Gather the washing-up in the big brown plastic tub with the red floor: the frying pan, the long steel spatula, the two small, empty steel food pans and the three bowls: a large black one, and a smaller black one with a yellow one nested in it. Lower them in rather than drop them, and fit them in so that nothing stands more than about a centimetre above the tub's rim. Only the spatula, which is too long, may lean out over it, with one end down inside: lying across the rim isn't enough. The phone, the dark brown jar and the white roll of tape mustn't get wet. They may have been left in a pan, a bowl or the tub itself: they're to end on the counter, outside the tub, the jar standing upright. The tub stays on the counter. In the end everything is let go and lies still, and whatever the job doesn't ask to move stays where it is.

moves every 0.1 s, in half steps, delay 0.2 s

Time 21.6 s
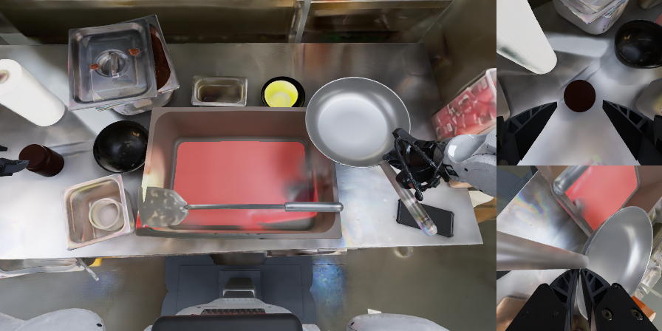C571 R585654312478592534432461562003e601548226 L344683318521591537587500451089e380614233

R388492544508454497498
R388490546508454499498
R390490546510454499498
R390490544510454499498
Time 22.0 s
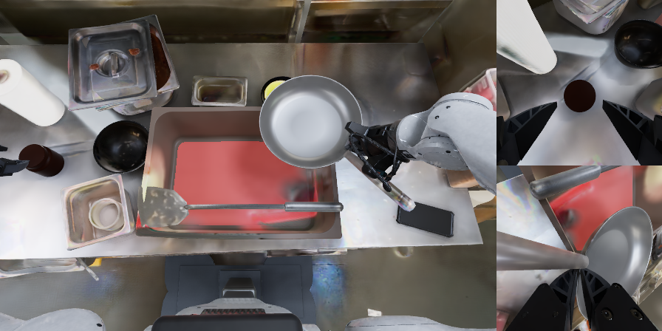C571 R562654319472592527413464534003e599550238 L344683318521591537587500451089e380614233

R391490542510454501498
R390490544512454501498e473522566
R388488544512454501498e469524568
R395488540510458503498
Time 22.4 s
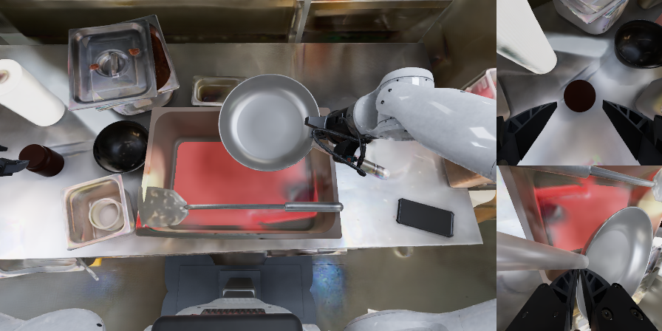C571 R541654326465591521406465500003e594552252 L344683318521591537587500451089e380614233

R403488539510462503498
R425498533508470503498
R438504525506478502498
R463516517504488502498
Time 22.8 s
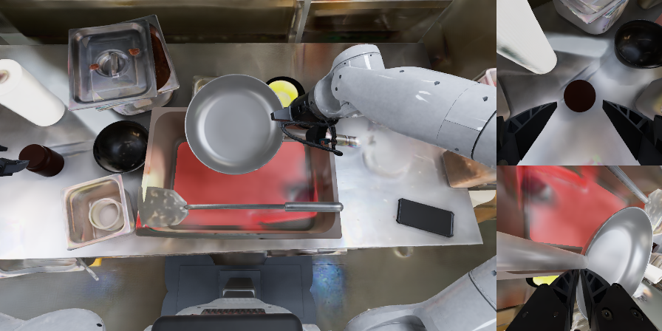C571 R522655333460590515411466470003e586556264 L344683318521591537587500451089e380614233

R477522510504494502498
R489524507
R490520505
R491506507
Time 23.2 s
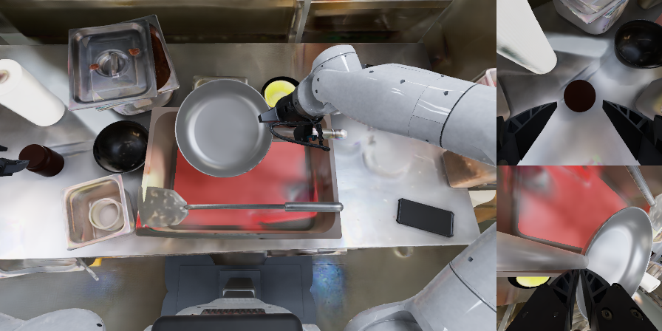C571 R516660335460590513414467462003e582560270 L344683318521591537587500451089e380614233

R493494508
R493488508
R494490506
R493490508
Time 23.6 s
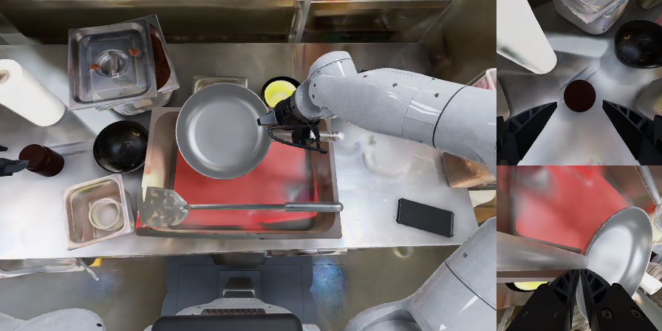C571 R516663335459590513414467462003e582561271 L344683318521591537587500451089e380614233

R494490506
R496492504
R498496502
hold
hold
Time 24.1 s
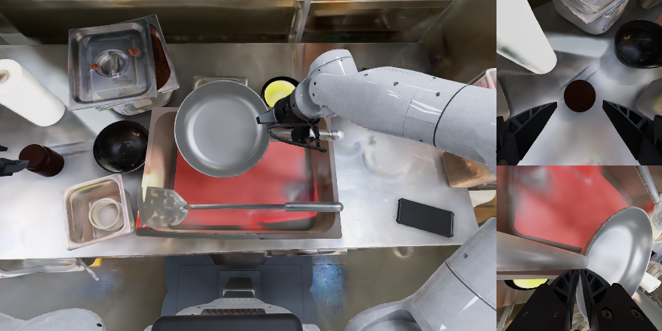C571 R515662336459590514414466462003e582561272 L344683318521591537587500451089e380614233

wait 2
R496516494496494502498
R493534487494486504498
R489554481498484504498
R488562477500486502498
R484566473502492500498
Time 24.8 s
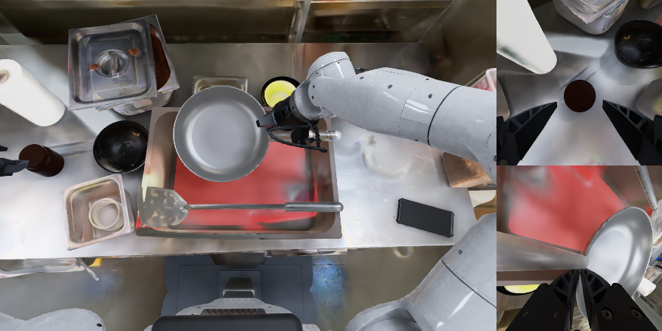C571 R514666334456589510417464457003e582564273 L344683318521591537587500451089e380614233

R482568471
R482570469496498500498
R482572469490498499498e488544525
R484570473482500499498
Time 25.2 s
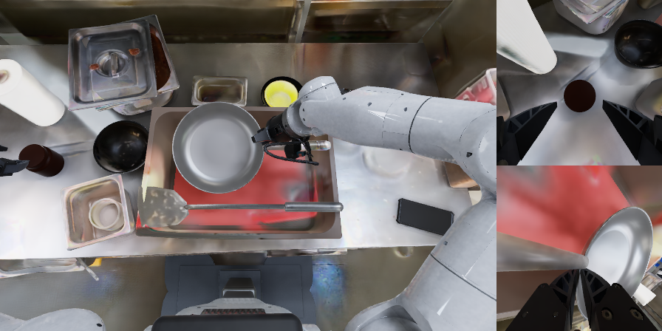C571 R511677331454588510420464452003e581569277 L344683318521591537587500451089e380614233

R482566477476500498498
R482566479472498498498
R484568479472498500498
R485560483478500500498
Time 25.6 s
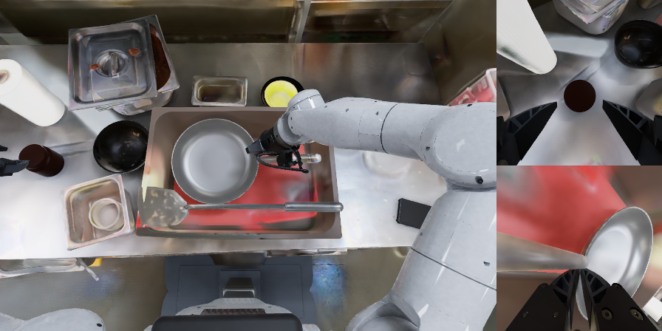C571 R507692325455589497420458458003e576580283 L344683318521591537587500451089e380614233

R489550483482500499498
R489536485488498499498
R491530487490498499498
R495516490494498500498
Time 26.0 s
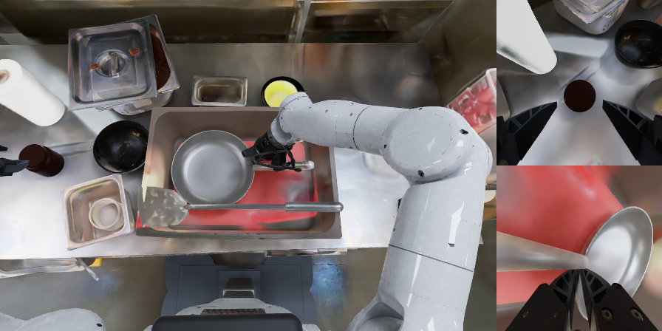C571 R505703323455588484420452465003e569590288 L344683318521591537587500451089e380614233

R499508492
R499502492
R499502492
R499502492
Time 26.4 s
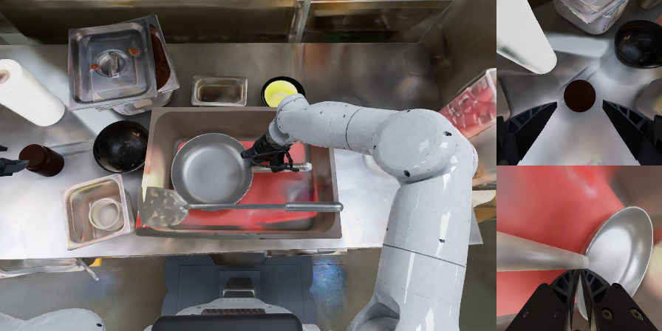C571 R504706322455587482420451466003e568592288 L344683318521591537587500451089e380614233

R499502492
R499502492
R498502494
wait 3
R500500498500500500534
R500500500500500500534
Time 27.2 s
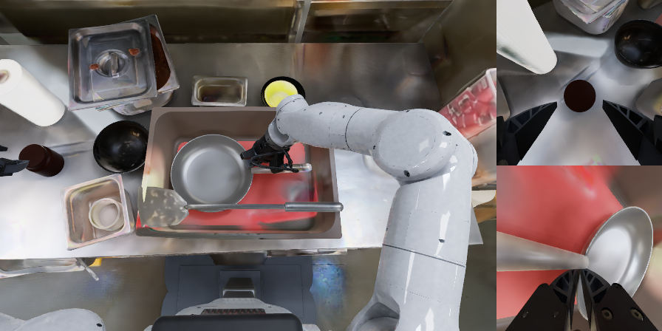C571 R504706321455587481420451466003e568592288 L344683318521591537587500451089e380614233

R506504500500500498523
R508506501
R508506501
R504504500
